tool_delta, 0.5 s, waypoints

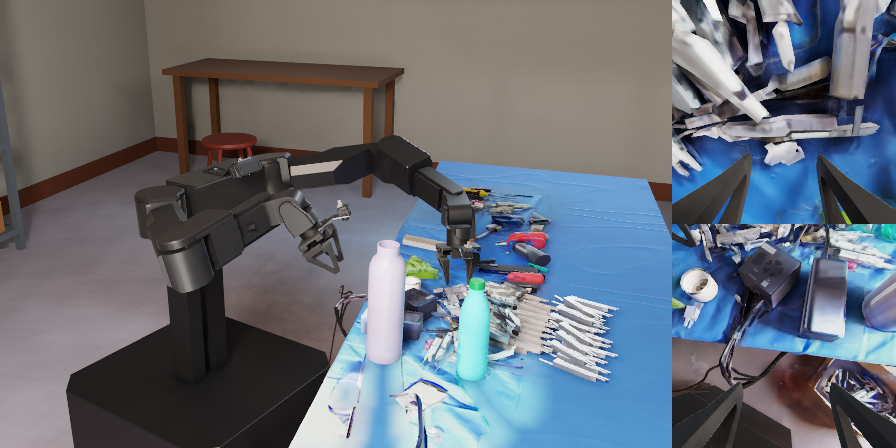R 1 665 1565, 61 79 -8, -13 0 -99, 67. L 308 776 1716, 2 98 -19, -100 1 -8, 51. Base. Camera 798, 0 34 94, 100 0 0

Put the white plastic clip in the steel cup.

R500500500500500500502 L498500508500499500501 B500500500
